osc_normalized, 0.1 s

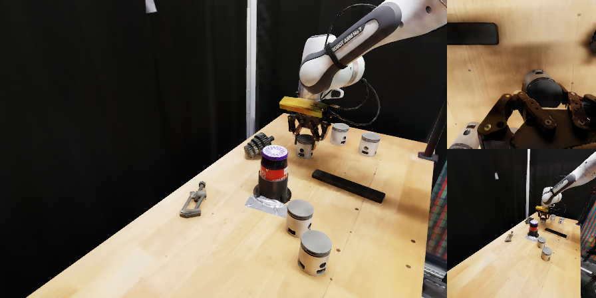R 680 -197 40, 0 0 -100, 100 -7 0, 58. Camera 412 612 475, 53 -69 -48, -80 -60 -3

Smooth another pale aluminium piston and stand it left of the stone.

[0.000, 0.000, 0.000, 0.000, 0.000, 0.000, 0.61]
